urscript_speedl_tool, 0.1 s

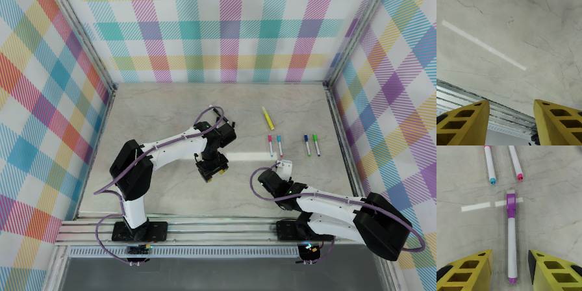R 230 917 376, 13 71 69, 98 0 -19, 33. L -24 849 358, 10 98 -16, 83 1 56, 42. Camera 952, -1 87 50, 100 1 0

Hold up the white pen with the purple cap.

speedl(in_tool([-0.004, 0.004, 0.000, 0.00, 0.00, 0.00]), a=5) # right
rq_move(161) # right
speedl(in_tool([0.000, 0.000, 0.000, 0.00, 0.00, 0.00]), a=5) # left
rq_move(136) # left
